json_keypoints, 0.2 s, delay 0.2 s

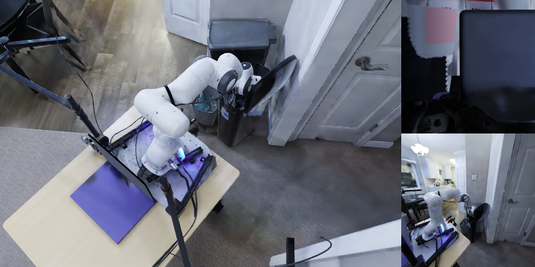R 675 -56 -255, 14 -15 -98, 16 98 -13, 76. Camera -347 -490 1360, 34 28 -90, 64 -77 0
{"arm": {"points": [658.2, -37.3, -137.8, 667.5, -102.8, -248.9, 682.6, -8.5, -261.5]}}

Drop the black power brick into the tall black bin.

{"arm": {"points": [651.8, -28.7, -142.9, 664.0, -73.5, -257.1, 672.4, -18.5, -264.0]}}
